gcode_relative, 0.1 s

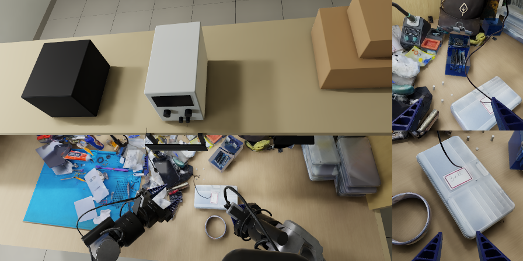R 260 37 103, 36 56 -74, 86 -51 3, 38. L 305 261 206, 72 -58 -38, -56 -81 16, 76. Camera 164 13 1068, 40 18 -90, 7 -98 -17

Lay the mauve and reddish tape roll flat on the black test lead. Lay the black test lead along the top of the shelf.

T1 G91 G1 X-3.7 Y5.3 Z-2.3 A-0.3 B0.6 C1.3 S33.7
T2 G91 G1 X0.3 Y-3.4 Z0.3 A-0.1 B-0.2 C-0.3 S70.9
